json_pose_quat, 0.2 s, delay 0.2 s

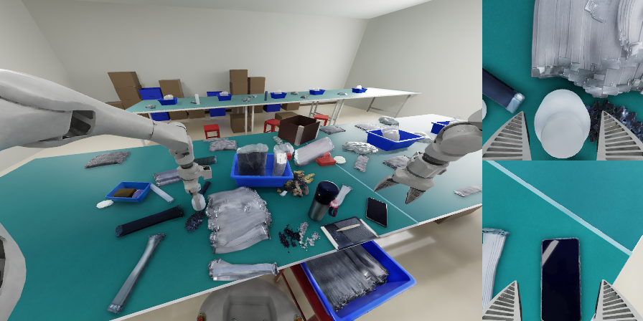R 494 -658 129, 19 -15 -97, -64 -77 0, 98. L 517 273 45, 0 0 -100, -92 -39 0, 91. Base. Camera 52 26 628, 82 2 -57, 2 -100 -1
{"right": {"position": [0.494, -0.658, 0.129], "rotation": [0.040, 0.933, -0.338, 0.116], "gripper": 0.098}, "left": {"position": [0.517, 0.273, 0.045], "rotation": [0.002, -0.833, 0.554, 0.000], "gripper": 0.091}, "base": [0.000, 0.000, 0.000]}

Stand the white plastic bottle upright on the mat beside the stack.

{"right": {"position": [0.492, -0.656, 0.127], "rotation": [0.039, 0.934, -0.337, 0.115], "gripper": 0.100}, "left": {"gripper": 0.087}}
